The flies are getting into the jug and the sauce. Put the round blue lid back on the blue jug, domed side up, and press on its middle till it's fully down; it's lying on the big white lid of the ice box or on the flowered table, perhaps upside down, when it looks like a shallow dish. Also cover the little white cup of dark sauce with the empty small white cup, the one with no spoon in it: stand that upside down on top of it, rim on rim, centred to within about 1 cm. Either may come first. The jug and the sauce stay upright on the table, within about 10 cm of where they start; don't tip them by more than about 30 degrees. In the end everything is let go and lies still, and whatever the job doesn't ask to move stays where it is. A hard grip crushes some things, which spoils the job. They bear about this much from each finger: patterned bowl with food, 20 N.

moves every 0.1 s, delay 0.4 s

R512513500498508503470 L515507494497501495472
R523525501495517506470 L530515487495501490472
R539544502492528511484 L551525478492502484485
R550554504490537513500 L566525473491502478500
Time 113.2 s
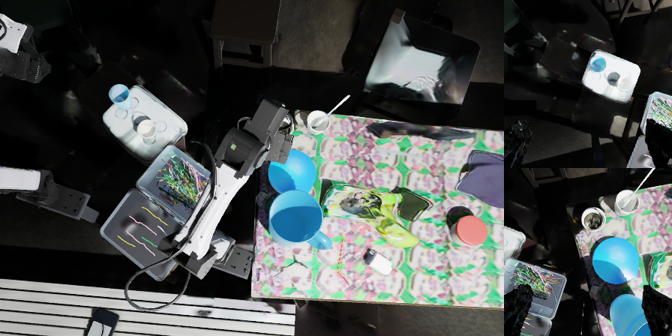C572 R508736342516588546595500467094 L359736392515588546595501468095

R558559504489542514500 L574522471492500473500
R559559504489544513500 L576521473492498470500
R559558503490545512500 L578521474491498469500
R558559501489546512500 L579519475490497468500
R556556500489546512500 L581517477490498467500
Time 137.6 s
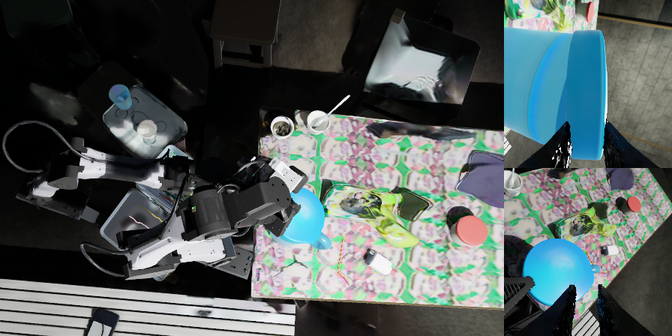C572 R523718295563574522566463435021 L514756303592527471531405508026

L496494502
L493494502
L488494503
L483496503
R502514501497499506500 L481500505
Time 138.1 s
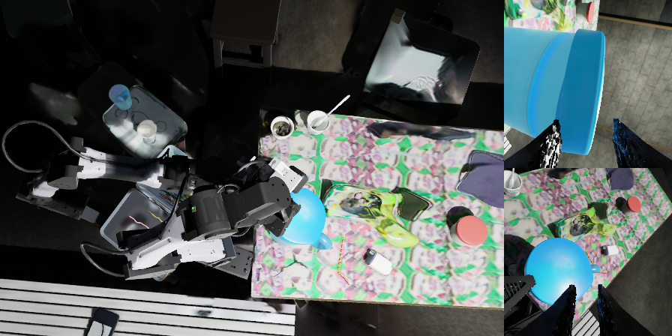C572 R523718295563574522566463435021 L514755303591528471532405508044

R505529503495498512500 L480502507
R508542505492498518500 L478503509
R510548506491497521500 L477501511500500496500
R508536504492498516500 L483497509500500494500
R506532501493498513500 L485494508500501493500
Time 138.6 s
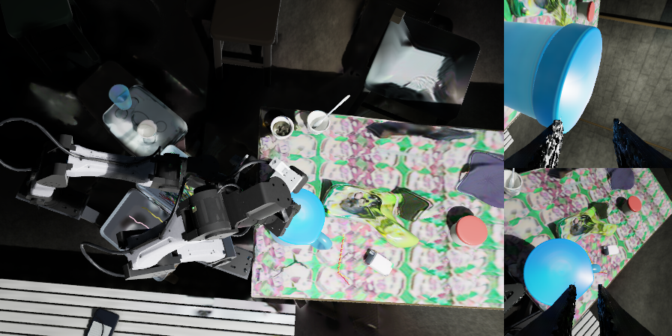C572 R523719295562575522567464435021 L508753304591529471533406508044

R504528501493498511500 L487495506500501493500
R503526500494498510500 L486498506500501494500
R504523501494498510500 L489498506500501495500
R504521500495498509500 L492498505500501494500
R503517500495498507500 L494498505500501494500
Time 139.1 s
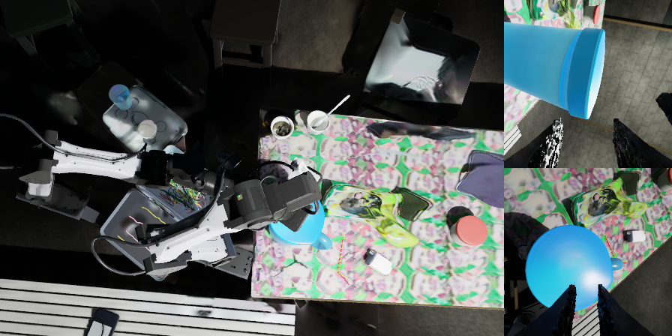C572 R527735298542589517576476440021 L500754306591531471534406508044

R502515499495498506500 L495499504500501495500
R503513499496498505500 L495499503500501495500
R503513499496498505500 L496498503500501495500
R503513499496499505500 L495498503500501495500
R503513499496499505500 L496499504500501495500
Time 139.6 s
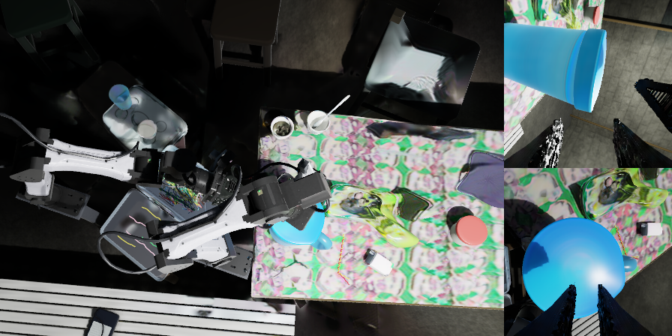C572 R528742299532594513579481441021 L496754308591530472534406508044

R503510499496499504500 L497499504500501495500
R502508499497499503500 L498499504500501495500
R502505499498499502500 L499499503500501495500
R502504498 L499499502500501496500
R502504498 L499499502500501496500
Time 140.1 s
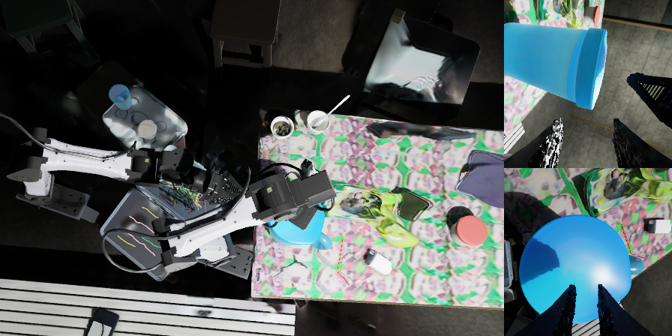C572 R529746299527596511580484442021 L494754308591530471534406508044

R502504499 L499499502500501496500
R501504498 L500498502500501496500
R501503498 L501496501500501496500
R501501498 L501495500500500496500
R501500499 L501497500
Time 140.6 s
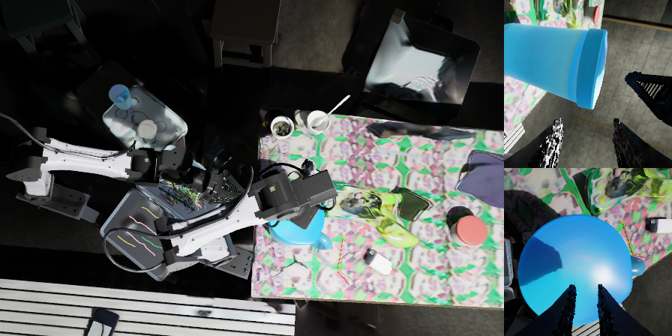C572 R529747299526596511581485443021 L494755308591530471533406508044

hold
hold
hold
hold
hold
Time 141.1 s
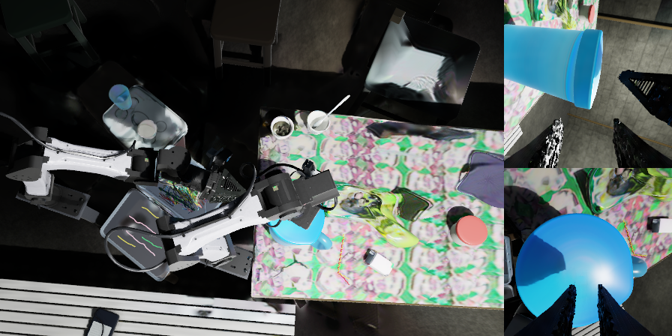C572 R529748299524597510582485444021 L494754309592526471529405508044

R500507499499501503479
R499515498497501506479
R499523497496501509494
R499525496496502510500
R500517497498502506500
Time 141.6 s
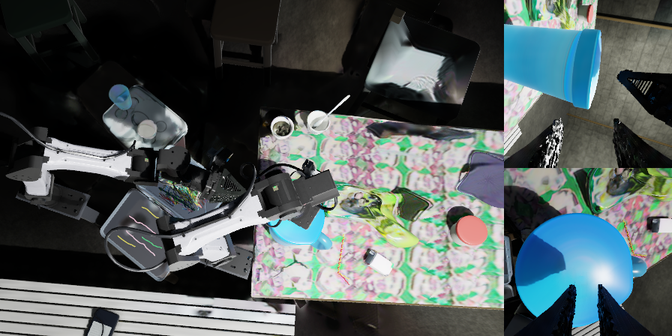C572 R529748299524597510582485444014 L494754309592526471529405508044

R501514498498501504500
R501513499499501503500
R500514500499501504500
R501511500499501504500
R501510500499501503500
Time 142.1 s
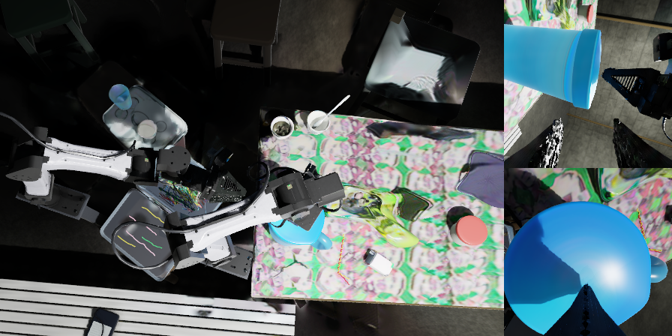C572 R529755298514599505582491444000 L494754309592526471529405508044

R501512501499501504500
R500513501499501504500
R500514501499500505500
R500517501498500506500
R500516500498500505500
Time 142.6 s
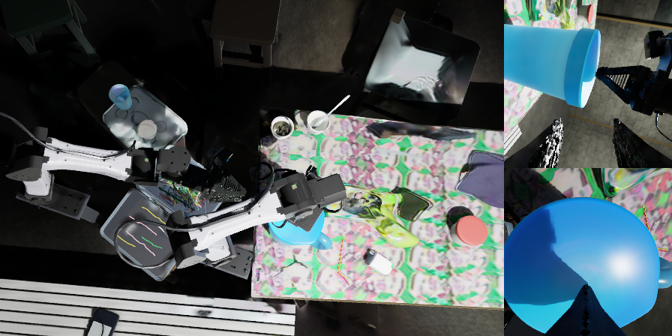C572 R529759298510599503583493444000 L494754309592526471529405508044

R500516500498501505500
R500516500498501505500
R500516500498501505500
R500516500498500505500
R500516500498500505500
R500516500498500505500
R500516500498501505500
R499498501501500499540 L483498505500501501500
R499481502504500492540 L466496512501502502500
R485467523517494491540 L449505527503507506500
R468455544529487492540 L443510538506512509500
R455452562538481496540 L444529545509518515500
R447458571542477503524 L445549542510524521500
R443470574541474515508 L444563535510528525500
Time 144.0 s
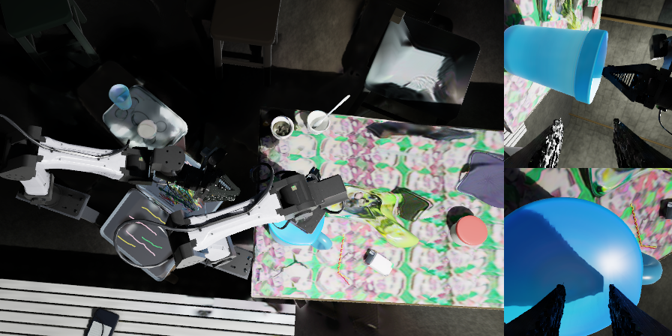C572 R531757297516599502581488443043 L488755311591528471532405508044

R443476575539472522500 L442566531509531526500
R442479576534471528500 L444562531508532525500
R440482577530470533500 L443563532508533525500
R440486578524470537500 L439565532506532527500
R441487577520473539500 L435563531505532527500
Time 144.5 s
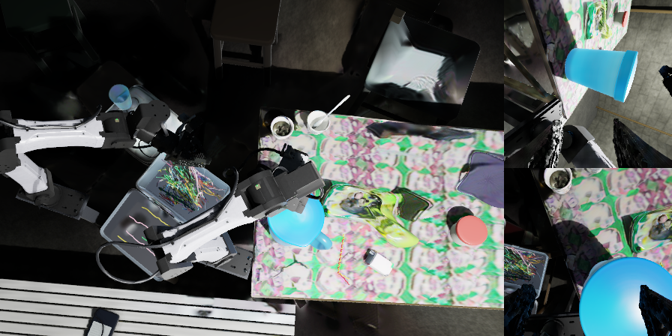C572 R517745318512589544592506462090 L468764335580548464548413490044

R443488575515476539500 L433561531505531527500
R446488573511479538500 L431559533505530528500
R455485561509484532500 L430558535506529529500
R462485550508488528500 L430557536505528529500
R476481530507494520500 L429557537505528530500
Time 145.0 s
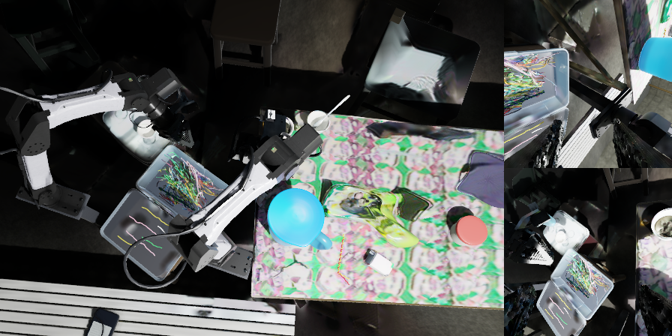C572 R496746346458570557587549505090 L452786356551574455562433460044

R485479517507498514500 L428556538505527531500
R492479509506500510500 L428555540505527531500
R493481506505500508500 L428553540505526532500
R493482505504500507500 L429551540504525531500
R494483505504500506500 L430550539504525531500
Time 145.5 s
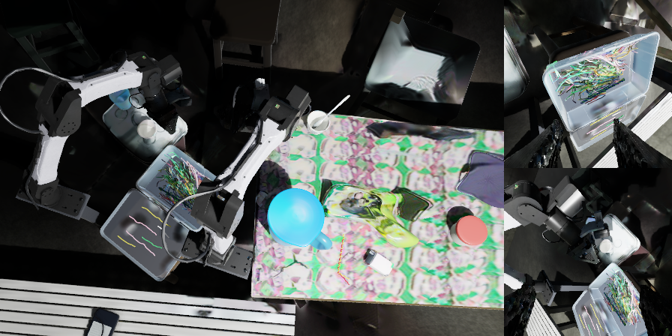C572 R483749366429551548567571522090 L433807377515590460561460432044

R494486504503500506500 L437542531502521528500
R495491502502500504500 L445535524500518526500
R497495501501500503500 L461521511498513519500
R499498500 L473512502496508514500
L480506494494505510500
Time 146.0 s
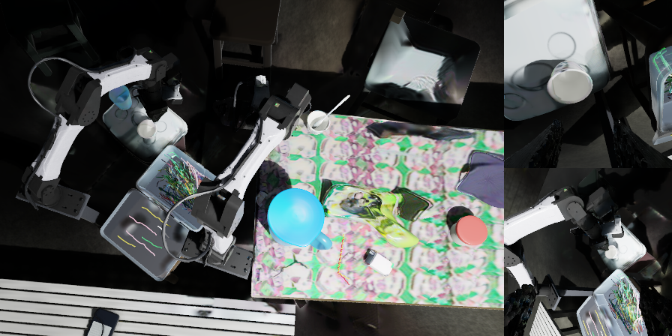C572 R482746367427547550564573525090 L413827397479595477548489413044

L484506492493502508500
L485507490493501508500
L486507490493501508500
L485506488493500507500
L486503487493500507500
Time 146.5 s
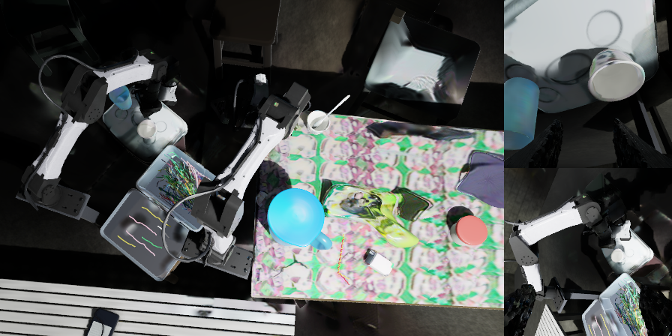C572 R481744368425543551561575526090 L405832404465592485538499407044

L489498489494500505500
L492497492496500504500
L495498495497500502500
L498499497
hold
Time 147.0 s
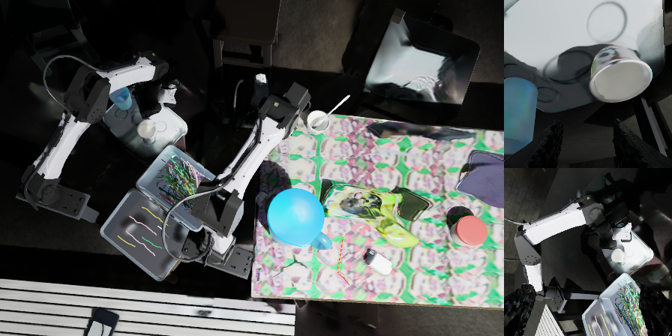C572 R481744368425543551561575526090 L403835403461590483537498407044

hold
hold
hold
L501513500
L501524500500500500500
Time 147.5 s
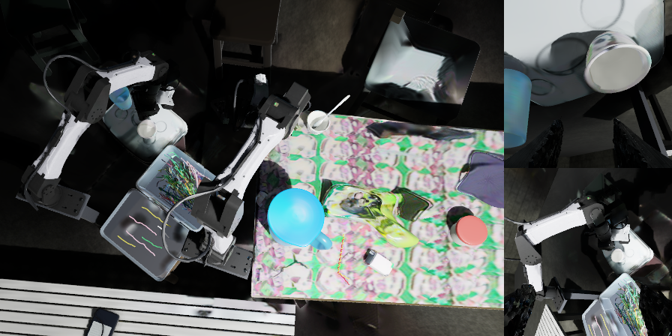C572 R481744368425543551561575526090 L402834401458589480537497407044

L501524500
L504526503
L507523507505500498500
L509523509506500497500
L509522509506500497500
L510516510506500497500
L510513511507500497500
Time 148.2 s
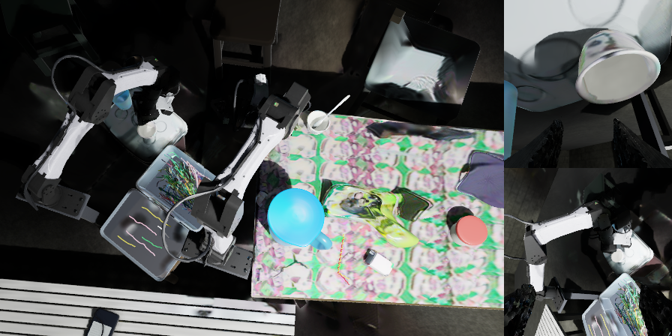C572 R481744368425543551561575526090 L399841399455586476537494407044

L511512511507499496500
L510513510506499497500
L510514509506500497500
L509515508506500497500
L509512508506500497500
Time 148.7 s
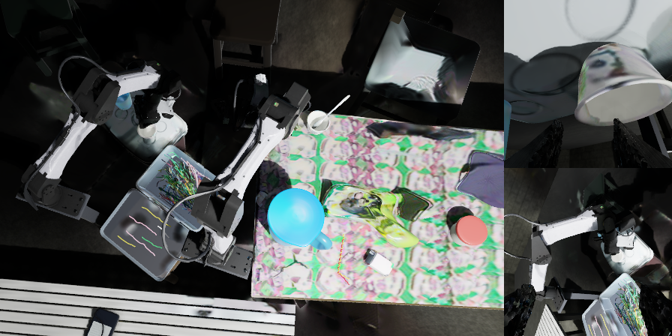C572 R481744368425543551561575526090 L399846399454586476537494407044

L509510508506500497500
L508508507505500498500
L508507506505500498500
L509506507505499497500
L509505507505499497500
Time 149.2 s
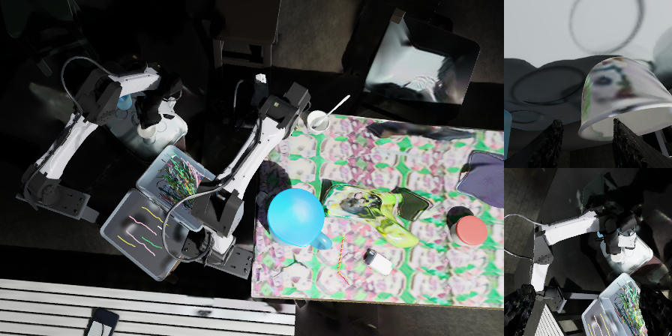C572 R481744368425543550561575525090 L399849399455586477537495407044

L508504507505499498500
L506502505504499498500
L504501504
L502501501
hold
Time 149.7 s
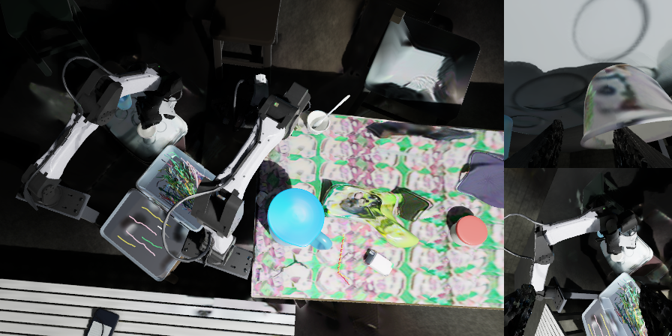C572 R481744368425543550561575525090 L400851400455587478537496407044

hold
L499499498
L499499498
L499499498
L499499498
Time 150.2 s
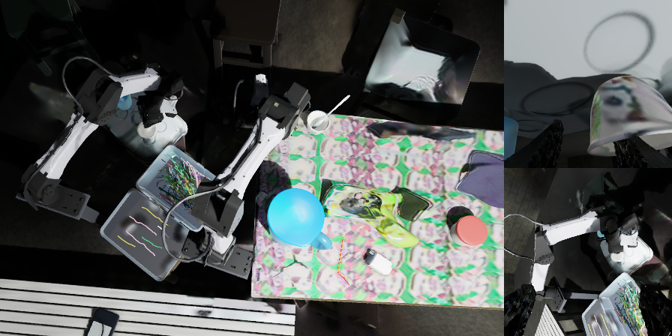C572 R481744368425543550561575525090 L401851402457588481538498408044

L499499498
L499499498
L499499498
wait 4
L501498500
L501498501
L501498501
L501498500500501500460
L501498500500501500460
L500498501500500500478
L500498501500500500492
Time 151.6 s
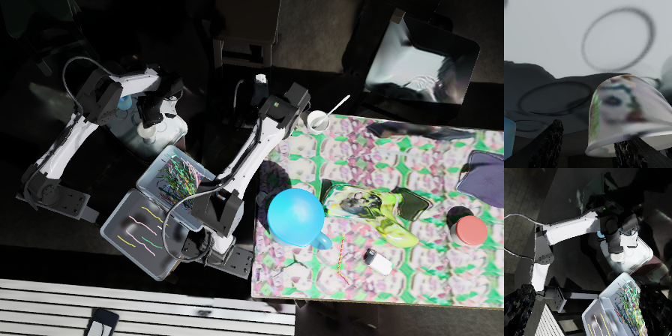C572 R481744368425543550561575525090 L401852401457588480538498408044

L500498501500500500492
L500499501500500500492
hold
hold
hold
